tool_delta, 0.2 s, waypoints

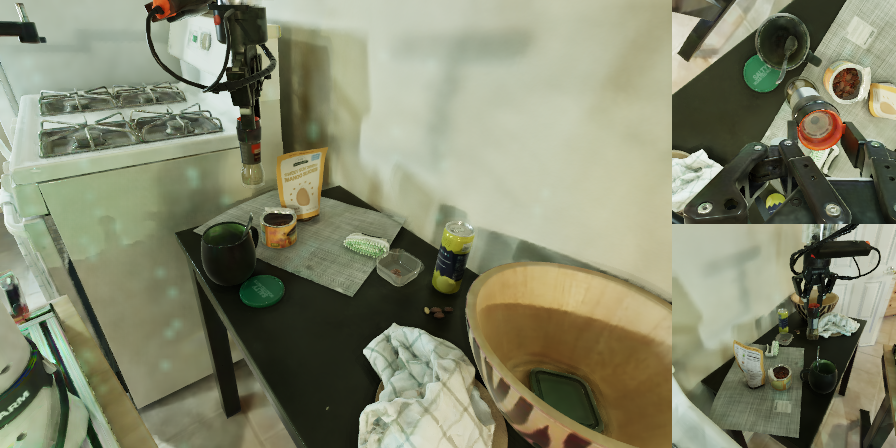R -136 176 607, 0 100 3, 1 -3 100, 43. Camera 505, 2 53 85, 100 -4 0

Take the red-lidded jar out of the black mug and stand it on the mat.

R458517504501502497460
